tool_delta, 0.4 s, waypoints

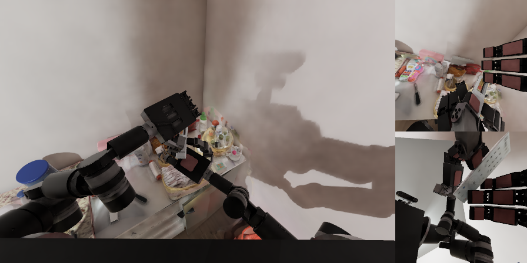R -61 489 398, -13 -64 76, -98 -2 -19, 14, tips -24 91 164, -23 132 160, -38 118 105, -36 140 83. L -76 448 421, 57 82 9, 5 8 -100, 60, tips -24 -98 158, -21 -160 172, -29 -180 147, -28 -199 119. Base. Camera 862, 1 73 68, 100 -1 0

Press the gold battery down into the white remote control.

R500500500500500500498t501501499i498501501m499500500r500499499 L499502502499504500499t500500500i500501500m500500500r500500500 B500500500
